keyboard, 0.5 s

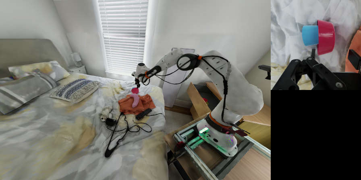R 34 558 923, -10 95 29, 31 31 -90, 70. Camera 693, 2 56 83, 100 -3 0

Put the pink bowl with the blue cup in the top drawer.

> a4 f34 w13 q2
